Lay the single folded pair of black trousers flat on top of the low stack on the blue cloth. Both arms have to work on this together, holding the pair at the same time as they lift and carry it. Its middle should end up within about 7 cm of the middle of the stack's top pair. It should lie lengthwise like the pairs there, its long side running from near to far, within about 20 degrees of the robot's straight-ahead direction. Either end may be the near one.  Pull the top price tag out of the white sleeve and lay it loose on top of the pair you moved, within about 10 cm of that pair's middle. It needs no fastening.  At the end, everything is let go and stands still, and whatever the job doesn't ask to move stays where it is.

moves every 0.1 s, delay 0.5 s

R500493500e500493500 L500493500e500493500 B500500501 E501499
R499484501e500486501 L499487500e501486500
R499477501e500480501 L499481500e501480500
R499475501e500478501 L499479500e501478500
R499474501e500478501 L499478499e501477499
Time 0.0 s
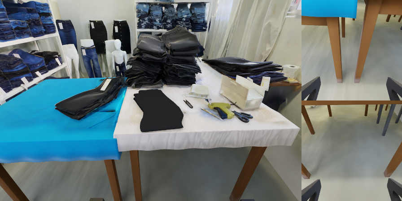C530 R579664323499539592600501501089e573650165 L459660325503535594600497498089e463650166 E500529

R500475501e500478501 L499478499e501477500
R500476500e500477500 L499478500e500477500
R500477500e500477500 L499478500e500477500
R500477500e500477500 L499477500e500477500
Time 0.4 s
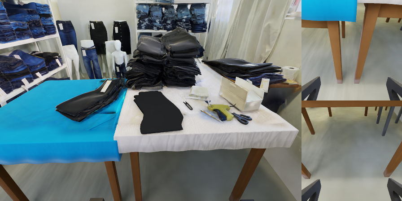C530 R579665323499539592600501501089e573651165 L459660325503535594600497498089e463651166 E500529

R500477501e500478501 L500477500e500477500
R500477501e500478500 L500478500e500477500
R500477500e500477500 L499478500e500477500
R500477500e500477500 L499478500e501477500
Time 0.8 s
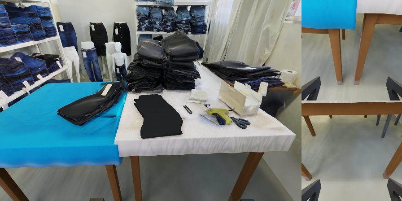C530 R579664323499539592600501501089e573651165 L459660325503535594600497498089e463651166 E500529

R500477500e500477500 L499478500e501477500
R500477500e500477500 L499478500e500477500
R500478500e500477500 L500477500e500477500
R500477500e500478500 L500477499e500477500
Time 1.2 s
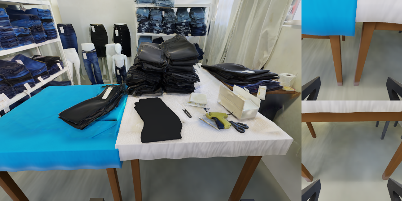C530 R579664323499539592600501501089e573651165 L459660325503535594600497498089e463651166 E500529

R500477500e500478500 L499477499e500477500
R500478500e500477500 L499479500e500477500
R500477500e500477500 L499477500e500477500
R500477500e500477500 L499477500e501477500
